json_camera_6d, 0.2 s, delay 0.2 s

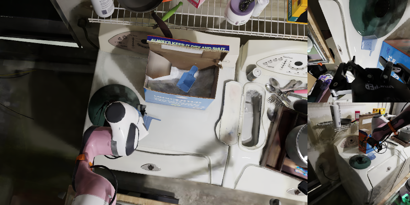R -48 92 1281, 22 18 96, 21 -97 14, 88. Camera 1401, 0 -22 -98
{"arm": {"position": [-0.048, 0.092, 1.281], "rotation": [-0.953, -0.171, 0.251, 0.210, -0.968, 0.137], "gripper": 0.088}}

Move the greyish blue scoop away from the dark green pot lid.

{"arm": {"position": [-0.046, 0.081, 1.287], "rotation": [-0.934, -0.231, 0.272, 0.273, -0.953, 0.130], "gripper": 0.088}}
